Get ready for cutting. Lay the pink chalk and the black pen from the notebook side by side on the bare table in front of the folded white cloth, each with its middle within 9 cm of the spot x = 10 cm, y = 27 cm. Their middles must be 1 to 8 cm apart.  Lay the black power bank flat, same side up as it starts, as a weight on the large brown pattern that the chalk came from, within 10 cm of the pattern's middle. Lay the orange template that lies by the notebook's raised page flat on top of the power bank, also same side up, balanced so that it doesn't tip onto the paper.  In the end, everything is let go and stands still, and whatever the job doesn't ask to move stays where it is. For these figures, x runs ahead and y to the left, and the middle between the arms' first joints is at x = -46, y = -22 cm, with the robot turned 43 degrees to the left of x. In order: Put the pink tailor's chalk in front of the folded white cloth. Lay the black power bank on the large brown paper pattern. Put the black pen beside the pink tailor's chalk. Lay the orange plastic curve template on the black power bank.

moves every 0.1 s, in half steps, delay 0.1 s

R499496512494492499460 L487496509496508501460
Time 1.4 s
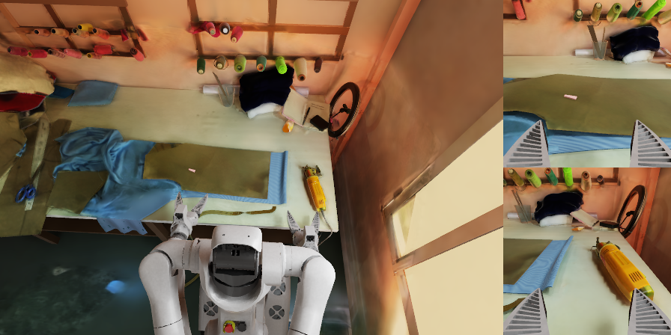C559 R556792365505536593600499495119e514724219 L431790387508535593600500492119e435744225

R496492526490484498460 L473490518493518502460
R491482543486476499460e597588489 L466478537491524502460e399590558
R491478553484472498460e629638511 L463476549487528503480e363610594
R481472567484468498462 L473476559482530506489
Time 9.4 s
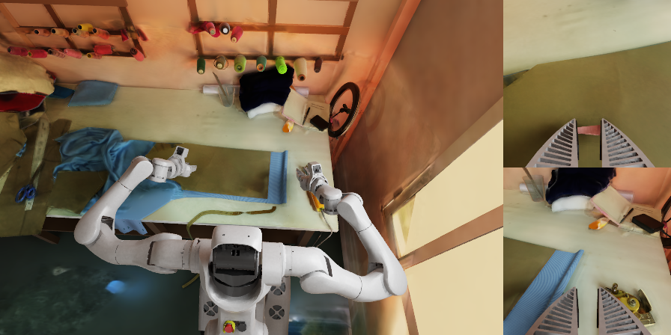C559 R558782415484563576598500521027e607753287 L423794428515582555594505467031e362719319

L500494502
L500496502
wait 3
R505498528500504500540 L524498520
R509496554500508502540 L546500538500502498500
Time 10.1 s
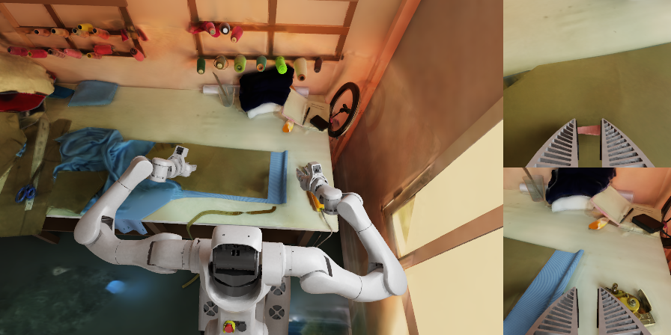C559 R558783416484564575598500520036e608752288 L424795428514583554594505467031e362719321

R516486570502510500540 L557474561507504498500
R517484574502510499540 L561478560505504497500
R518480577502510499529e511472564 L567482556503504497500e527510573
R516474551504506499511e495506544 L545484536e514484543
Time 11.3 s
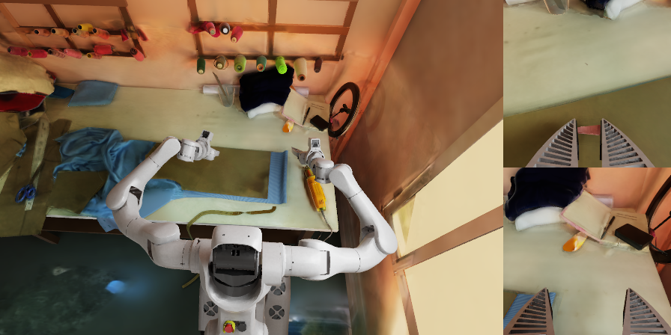C559 R564783450495565576600503504103e606750317 L452795452519582554593502464031e377723352

R513484548 L542498531e528476536
R519498556502502500500 L550502541501504502500e538470545
R521498565 L557482560504504499500
R510496544 L542486537
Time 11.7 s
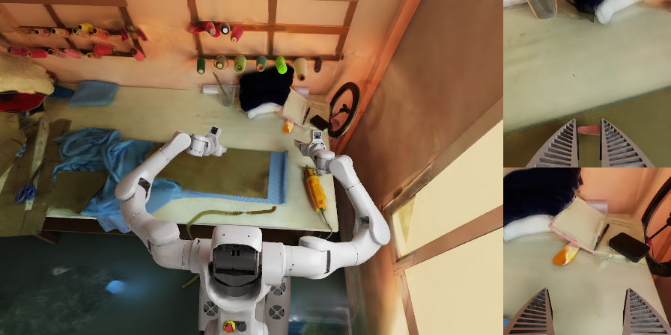C559 R568782460497564577600503502103e602751326 L461796459520582553592502462031e384721360

R514496543502500500500 L544498529
R524504551502498499500 L550504539500504500500e546478538
R528504561504498499500 L563502544e556472541
R515500539 L540484539
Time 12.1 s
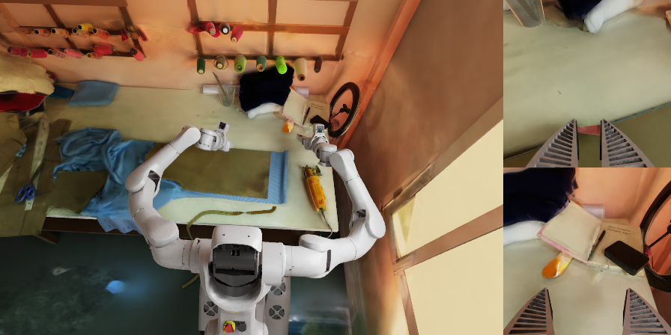C559 R573783470497563578600502502103e599751331 L470797466521583552592501460031e393719367

R518502537504496501500 L543490533502504499500
R529508548504494501500 L552500540
R538508557504494501500 L561502544500504500500
R523498539 L543500527
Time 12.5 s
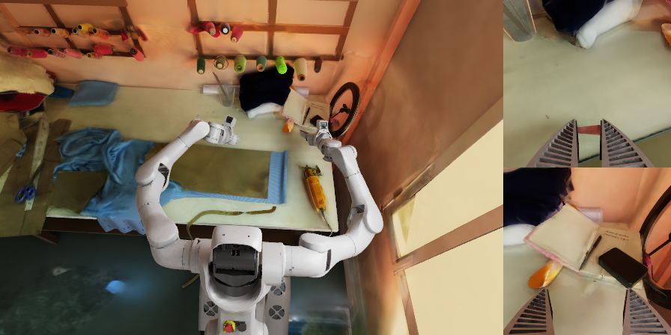C559 R578786479494561579600502506103e597749335 L479796474523582553591501460031e402715373

R524498537504496499500 L543500527500504500500
R532510545504492499500 L551504537
R538510553504492499500 L562500542500506500500
R526498537504496499500 L545496528
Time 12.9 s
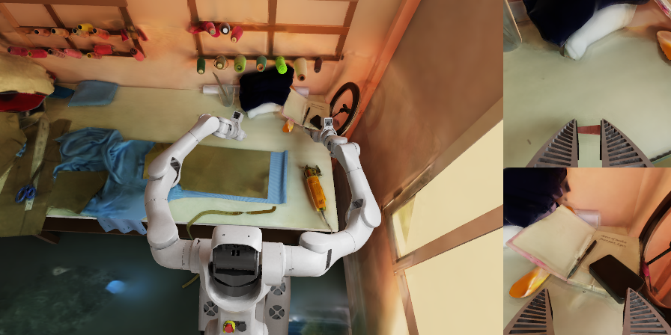C559 R586789489491560580599501511103e595747340 L490797482525582551590500457031e415712378

R520496534504496501500 L534502523
R523504532504494501500 L529514524
R523502532504494501500 L530514520
R516500529 L527510517
